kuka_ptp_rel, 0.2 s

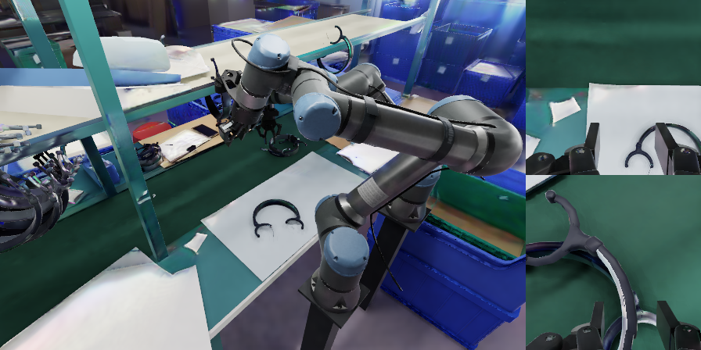R joints -80 -142 -56 -94 109 -140, 710 -181 50, -39 26 -88, 57 82 -1, 41. L joints -45 -54 -111 -84 70 39, 380 309 421, 48 -2 -88, 0 -100 3, 42. Camera -170 732 842, 56 -55 -63, -70 -72 0

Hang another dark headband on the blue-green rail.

R: PTP_REL {A1 0.15, A2 0.12, A3 -1.09, A4 0.96, A5 0.03, A6 0.11}
R: GRIP(1.7)
L: GRIP(41.6)
